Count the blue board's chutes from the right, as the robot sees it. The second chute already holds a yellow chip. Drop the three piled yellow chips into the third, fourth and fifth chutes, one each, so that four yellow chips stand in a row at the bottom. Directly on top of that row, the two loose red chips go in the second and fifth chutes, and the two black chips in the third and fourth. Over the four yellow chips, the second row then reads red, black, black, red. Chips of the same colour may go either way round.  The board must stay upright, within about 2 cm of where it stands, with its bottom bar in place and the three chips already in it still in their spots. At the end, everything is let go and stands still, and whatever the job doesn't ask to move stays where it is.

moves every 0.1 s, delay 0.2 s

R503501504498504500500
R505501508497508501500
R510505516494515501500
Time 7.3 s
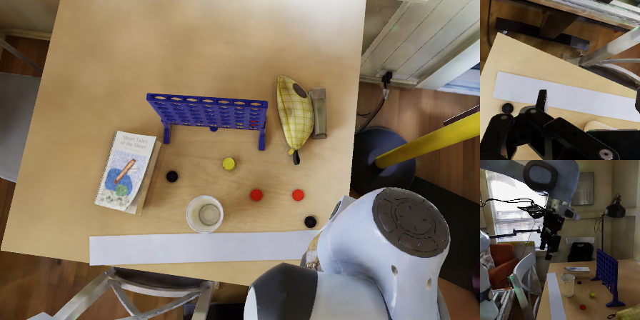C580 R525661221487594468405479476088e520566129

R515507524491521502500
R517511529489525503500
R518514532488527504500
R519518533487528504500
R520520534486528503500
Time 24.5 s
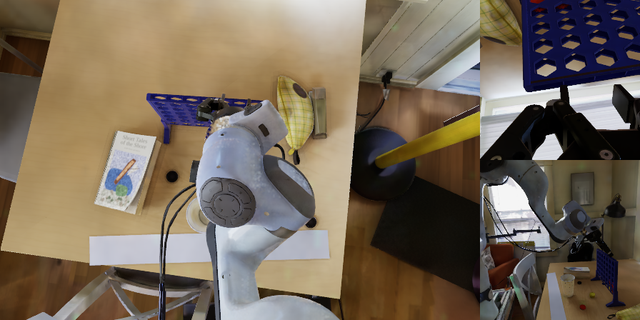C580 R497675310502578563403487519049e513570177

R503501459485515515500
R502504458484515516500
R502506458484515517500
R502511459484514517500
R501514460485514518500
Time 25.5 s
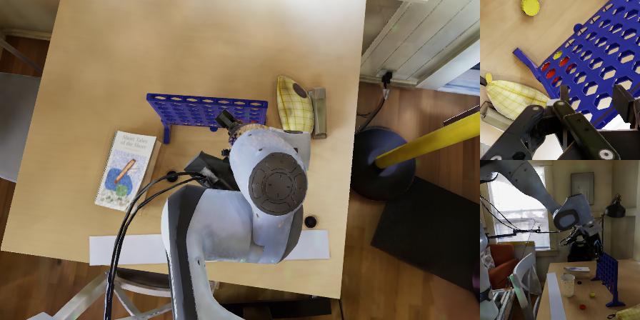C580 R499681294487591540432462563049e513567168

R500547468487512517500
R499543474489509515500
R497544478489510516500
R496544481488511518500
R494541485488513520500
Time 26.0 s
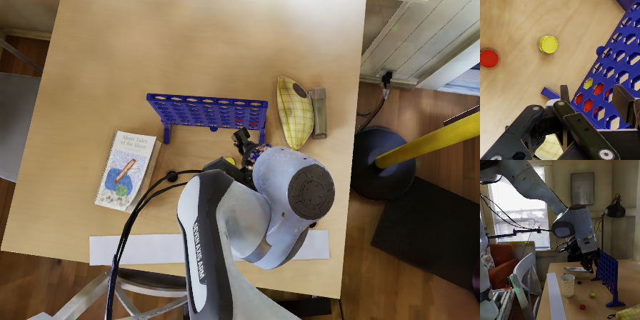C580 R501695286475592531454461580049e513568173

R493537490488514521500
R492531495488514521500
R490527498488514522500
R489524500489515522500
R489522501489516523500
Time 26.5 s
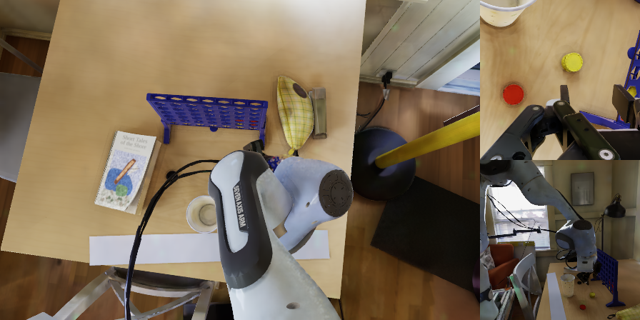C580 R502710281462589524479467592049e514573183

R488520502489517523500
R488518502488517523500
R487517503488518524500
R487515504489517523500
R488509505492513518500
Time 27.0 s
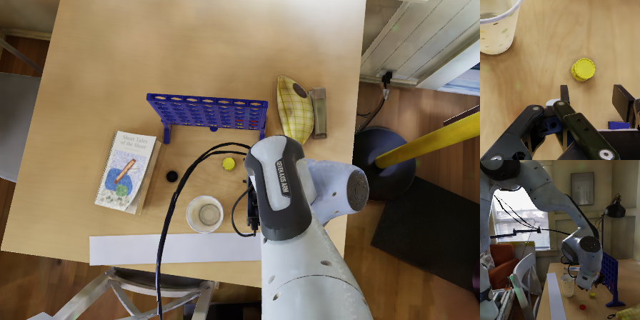C580 R502720280447582521505479598049e517578192

R488506505493512517500
R486503505494511516500
R486502505494511516500
R487500504496509514500
R487500505497507512500
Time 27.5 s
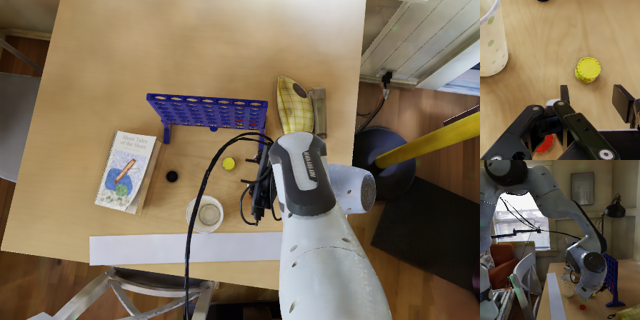C580 R502726281438575521524492597049e520583199

R487500505498506511500
R486500505498506511500
R486498504499505510500
R487496504500503508500
R488493503501502507500
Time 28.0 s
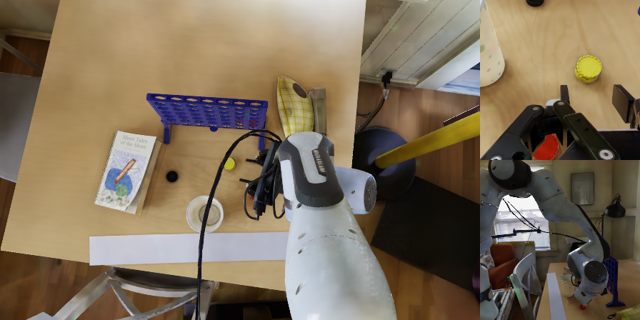C580 R502729281434572522531499595049e521586202

R487491504501502507500
R487490503501502507500
R487490503501502507500
R490492502501502505500
R494494501501501504500
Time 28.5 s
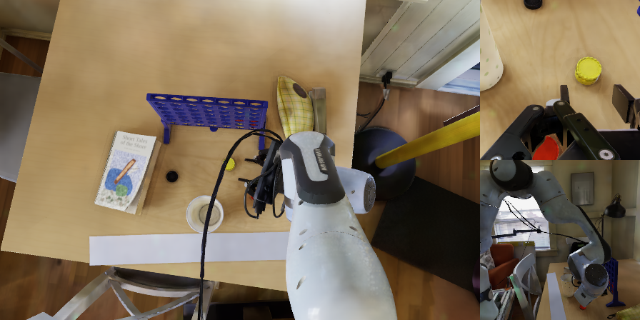C580 R500729282432570523532500595049e522587203

R497496500
R499498499
hold
hold
hold
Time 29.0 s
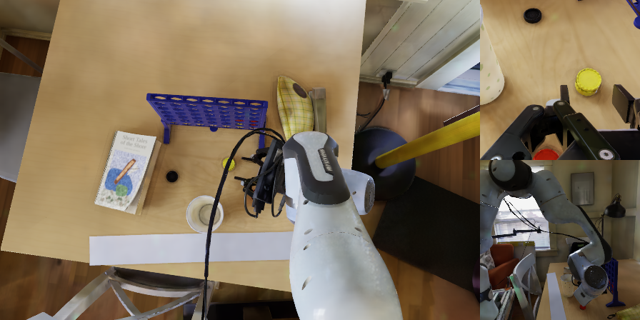C580 R499728283429567524534501594049e523587203

hold
hold
hold
R494506504
R489511508
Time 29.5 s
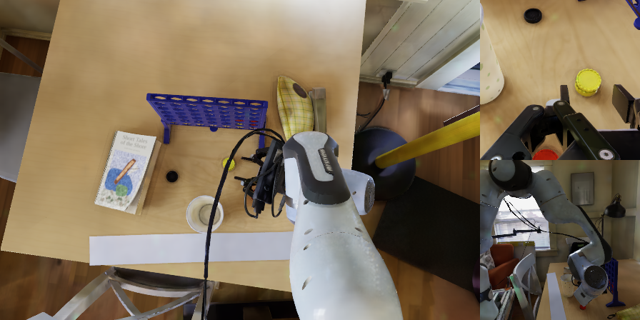C580 R498728283429566524533501594049e523587203

R487514510
R487518511
R489520511
R491520511499500497500
R493519510499500496500
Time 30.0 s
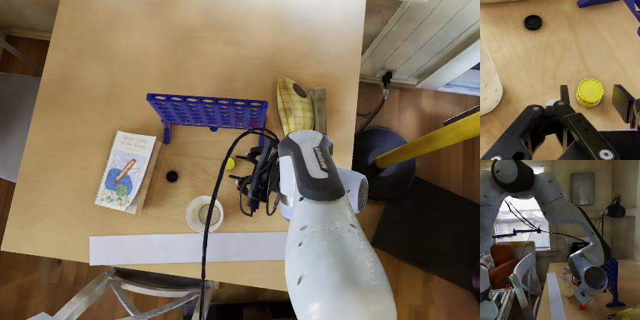C580 R494729284428565525533501594049e522589204

R494518510500500496500
R496515509500501496500
R497515508500501497500
R497515507499501497500
R497516507499500496500
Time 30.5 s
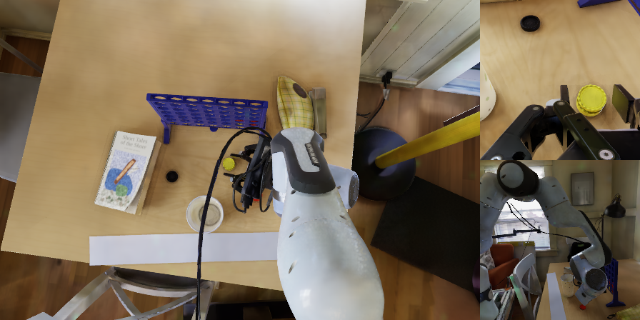C580 R491732286428565524533501595049e522591206

R498514507499500496500
R499513506499500496500
R500511505499501496500
R501510505499501496500
R501510505499501497500
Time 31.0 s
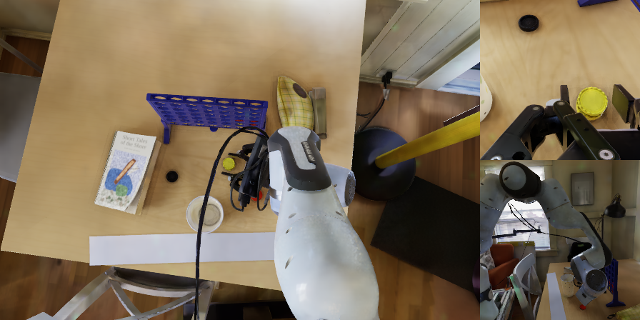C580 R490733287428565524532501595049e521593208

R500509504
R500507503
R501504501
hold
hold
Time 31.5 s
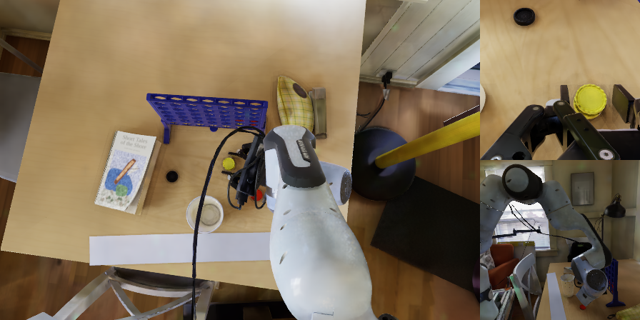C580 R490736288429567524533500595049e520594209

R501498500
R501498500
R501498499
R501498499
R500498499
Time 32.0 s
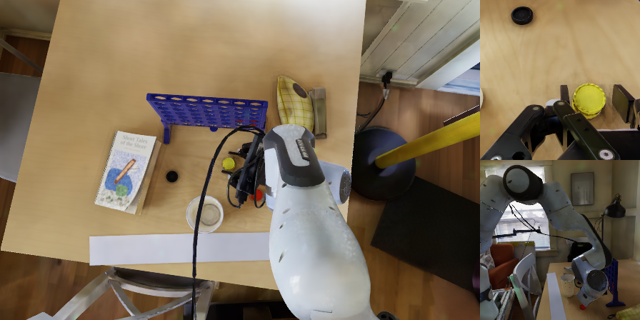C580 R490736288430567524533501594049e520594209

R500498499
R499498499
R499498499
R499498499500499500460
R499498499500500500460
R500498499500500500460
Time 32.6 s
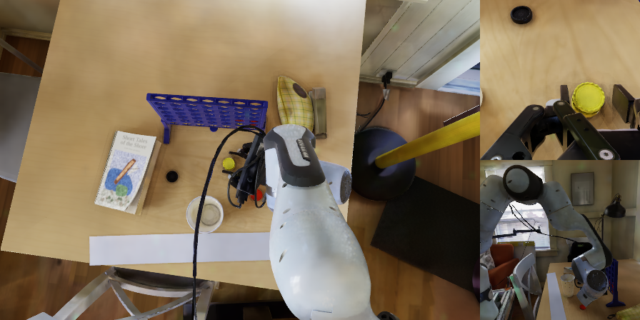C580 R490736288430567524533501594045e520594209

R500498499500500500466
R500498499500500500470
R500499498500500500470
R500499498500500500470
R500500498
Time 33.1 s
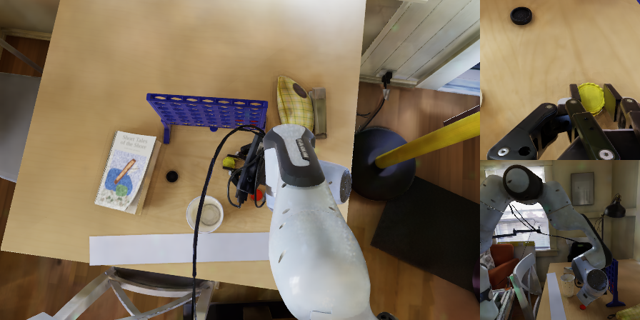C580 R490736288430567524533501594030e520594209

R500500498
R500500498
R500500498
R500494498502498498490
R500489497503496496490
R500483497507491491490
R500480495510486485490
R500479494511482482490
R500478493512481480490
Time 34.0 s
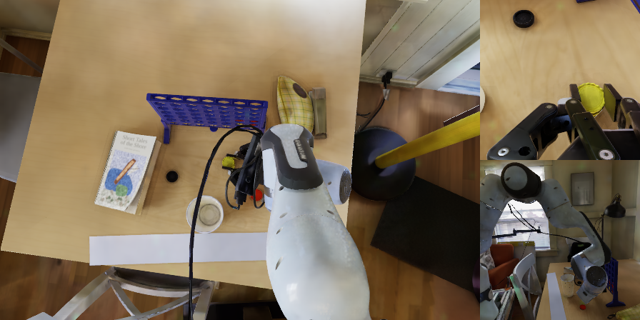C580 R490732288432569524529495596030e518591206

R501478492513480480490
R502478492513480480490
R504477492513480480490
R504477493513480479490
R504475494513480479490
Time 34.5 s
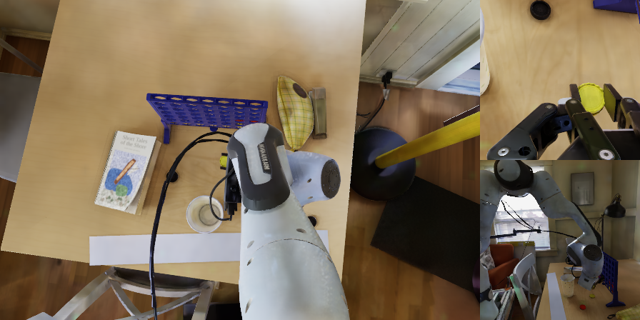C580 R488724287443579522507478597030e513584199

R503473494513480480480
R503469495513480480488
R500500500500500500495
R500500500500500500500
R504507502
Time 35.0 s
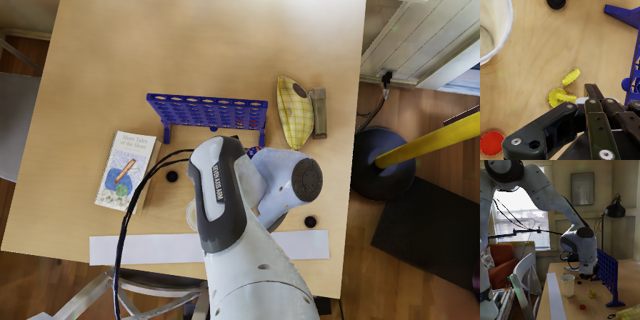C580 R488714286457587524481466592000e509577190

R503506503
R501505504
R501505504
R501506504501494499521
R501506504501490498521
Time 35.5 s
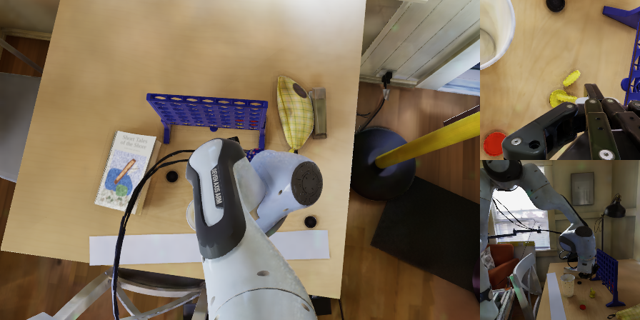C580 R488714285457587524484466593000e509576189

R500507504502483496517
R500508504503478495507
R500508506504474495500
R500508507504472495500
R500509507504472494500
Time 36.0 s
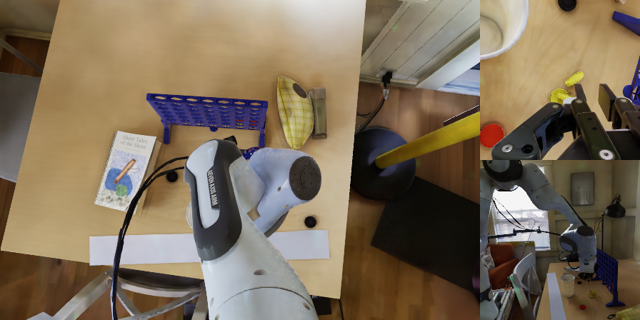C580 R487715284458588520470465589021e509576189

R500509507504472494500
R499509507504471494500
R499509507504471494500
R499510507504471494500
R499510507504471494500
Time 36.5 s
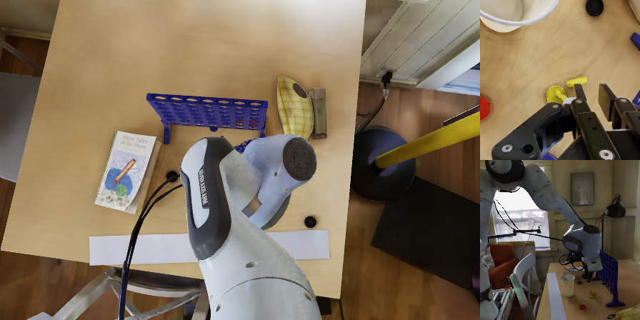C580 R487716284460591511440465572021e509578191

R499511507504471494500
R498511507504471494500
R496512507504471494500
R495512507504471494500
R495514508504471494500
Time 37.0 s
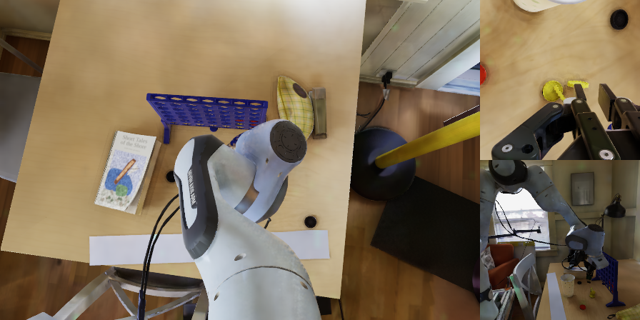C580 R486718284465593504418467546021e509579193

R494515508504471494500
R494516509504471494500
R494516509504470494500
R495515509503470494500
R496514509503471494500
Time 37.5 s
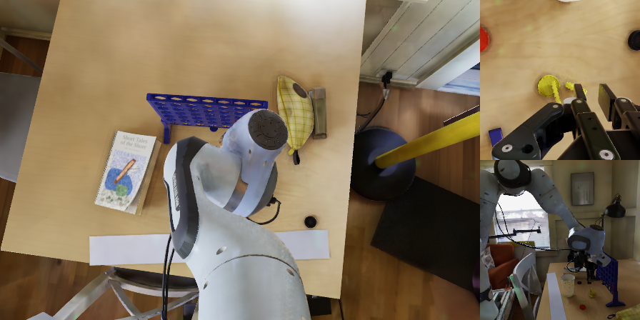C580 R484721284472596499405472515021e507582196

R497512510503471494500
R497511509504471494500
R497510509504471494500
R497510509504471493500
R498510509504471493500
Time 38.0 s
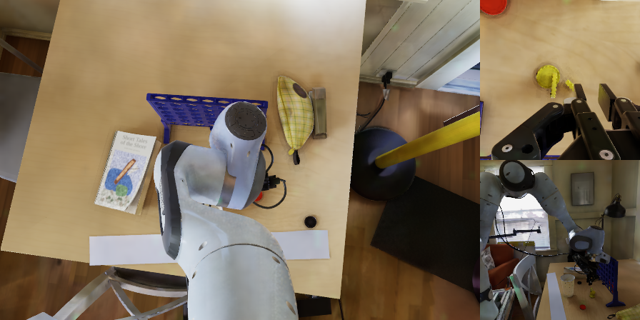C580 R483724285480598496404480481021e505584198

R498510510504471493500
R499510511504470494500
R499510512505470494500
R499509513505471494500
R499509513506471493500
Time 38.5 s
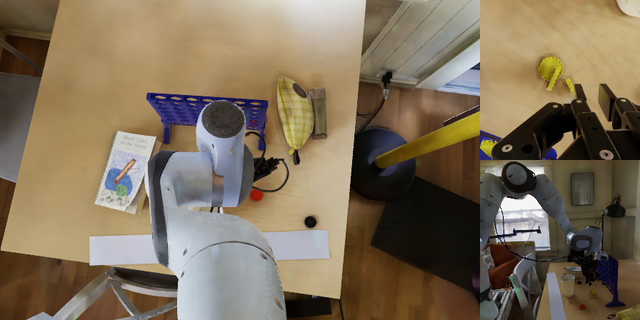C580 R483725285490599495414488450021e503585199

R498509513506471493500
R498510512506471493500
R499512513505478495500
R500513513504486497500
R501514514503491498500
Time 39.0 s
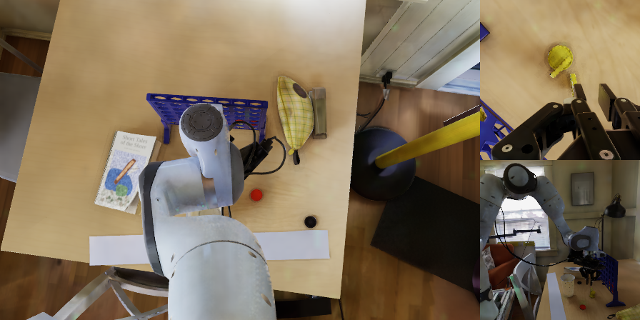C580 R482726286499600498434497425021e501585199

R502515515502494499500
R502515516502495499500
R501512516502495499500
R501510514502495499500
R501507513502496499500
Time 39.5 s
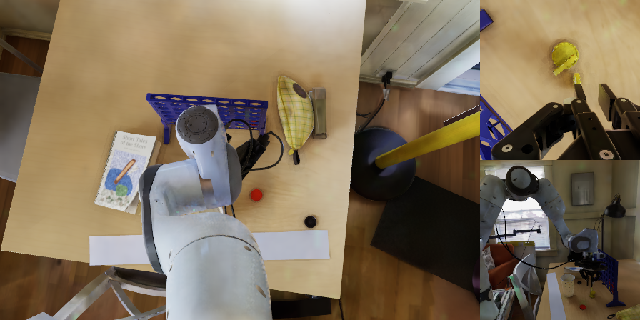C580 R482729287500600499440499420021e501587201

R501506513502496499500
R501506513502496499500
R501506513502496499500
R501506511502497500500
R501505507
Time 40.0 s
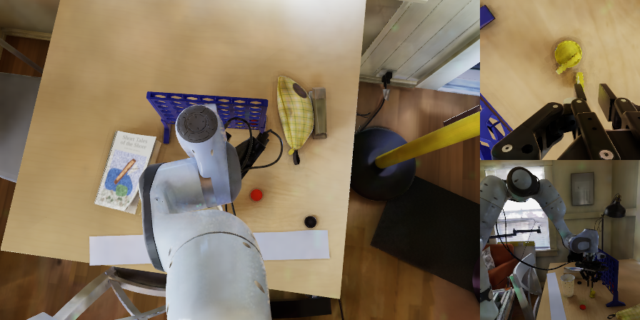C580 R482730288501600499441500419021e500588202

R501503504
R501501501
hold
R500498499
R499498499
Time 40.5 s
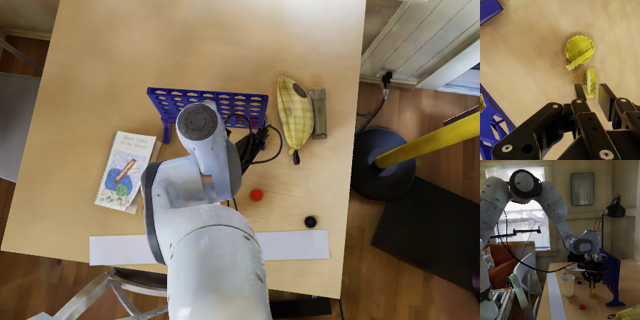C580 R482732291501600501443501418021e500590204

R499498498
R499498498
R499498498
R499498498
R499498498
R499498498
R499498497
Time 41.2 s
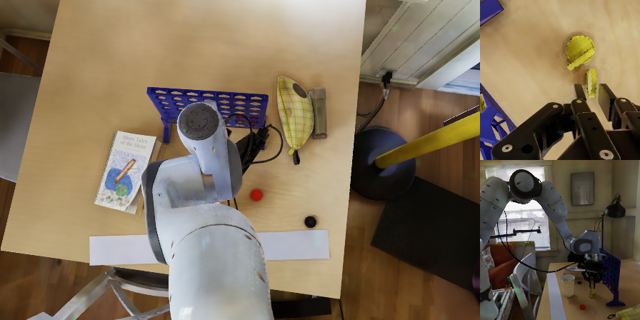C580 R482732291500600501443501418021e501590204

R499498496501500501500
R500500495503500502500
R500501494504500504500
R501504492505501505500
R501505491505501506500
R501507492505501506500
R501508493505501506500
R501505494503501504500
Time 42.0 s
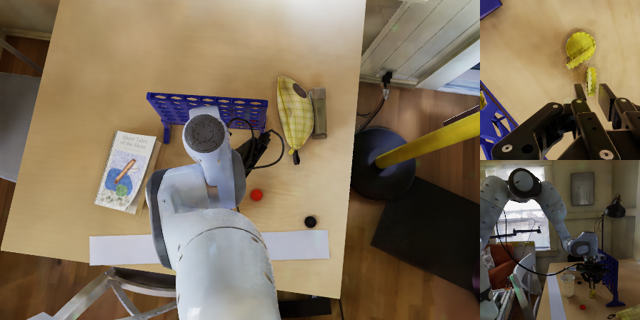C580 R482733291496600507443504418021e502589203

R500506494502501504500
R499507495502501504500
R499507495502501503500
R500507495
R500507496
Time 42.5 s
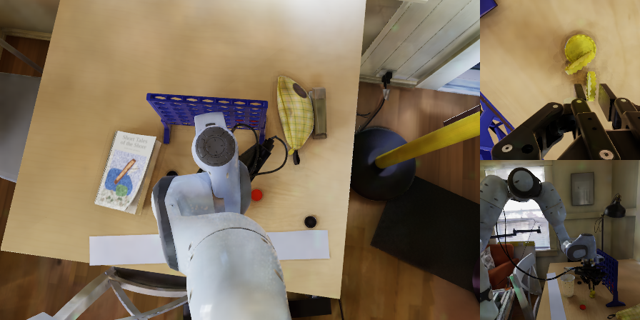C580 R482735290492599512443505418021e505589204

R499506496
R499505497
R499505497
R500505497
R500505498
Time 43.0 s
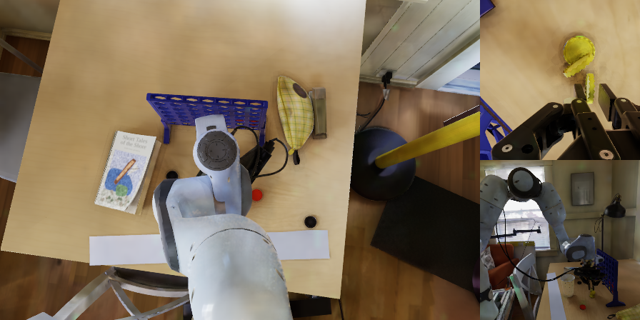C580 R482735290491599513443506418021e505589204

R500504499
R499503500
hold
hold
hold
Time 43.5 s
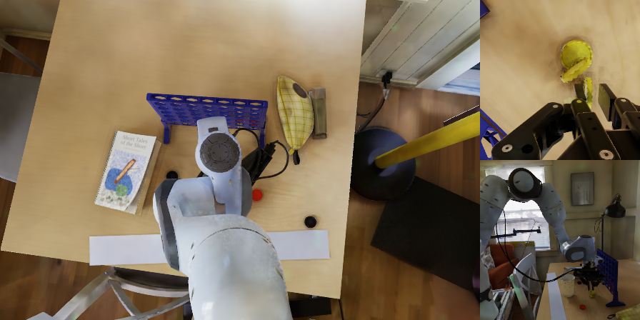C580 R482736289491599513442505419021e505589204

hold
R499499501500500500479
R499499501500500500479
R499499501500500500483
R500499501500500500493
R500499501500500500495
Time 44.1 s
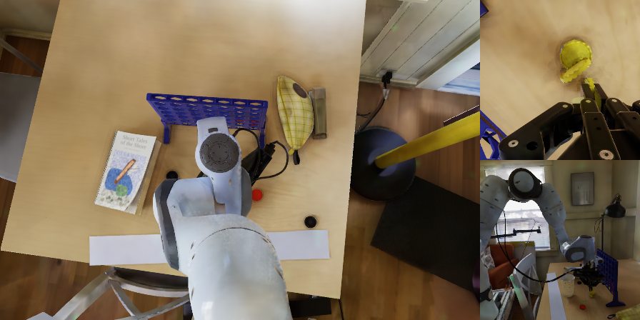C580 R482737289491599513442505419006e505590204

R500499501500500500495
R500499501500500500495
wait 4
R500490499
R500479498
R501458497499496499495
R502440495497492498495
R504427492496487496495
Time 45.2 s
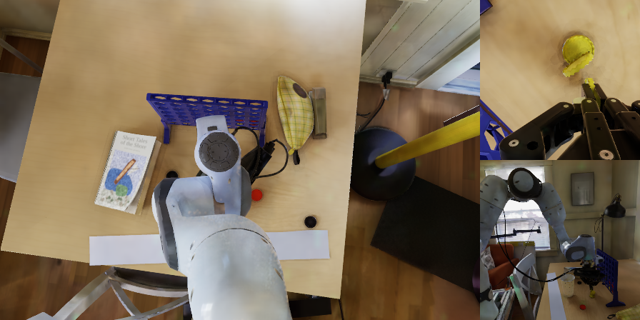C580 R482734290490599514442506419006e505588203

R506421491495483495495
R509421491495483494495
R512424492496485494495
R515427494496487494495
R517429497497489494495
